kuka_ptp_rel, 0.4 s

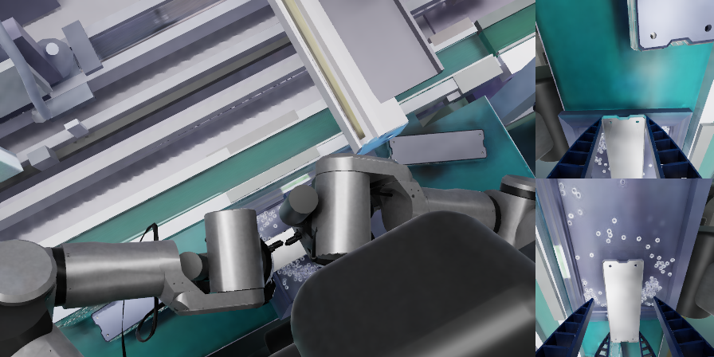R joints -17 -20 45 -126 -24 109 60, 189 -45 73, 0 9 -100, -100 0 0, 74. L joints -77 37 -103 -120 -124 -63 70, 190 56 46, -1 -3 -100, 100 0 0, 52. Camera 146 45 1145, 14 -8 -99, -47 -88 0

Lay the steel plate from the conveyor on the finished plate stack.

R: PTP_REL {A1 1.58, A2 -0.93, A3 1.10, A4 3.37, A5 1.16, A6 -5.45, A7 -1.42}
R: GRIP(73.0)
L: PTP_REL {A1 0.08, A2 0.08, A3 0.15, A4 -0.09, A5 -0.07, A6 0.05, A7 -0.06}
L: GRIP(38.8)
